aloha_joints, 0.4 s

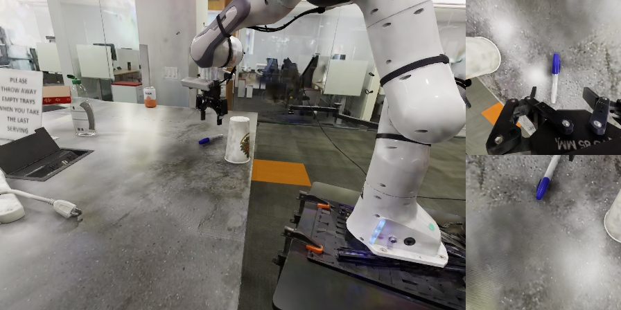R joints 3 26 -23 -103 12 126 78, 616 -202 82, 0 0 -100, 97 -25 0, 88. Camera 148 643 358, 36 -84 -39, -91 -42 5
[0.045, 0.452, -0.404, -1.790, 0.201, 2.207, 1.364, 0.99]

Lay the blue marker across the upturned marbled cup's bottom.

[0.035, 0.489, -0.396, -1.798, 0.221, 2.249, 1.355, 0.55]
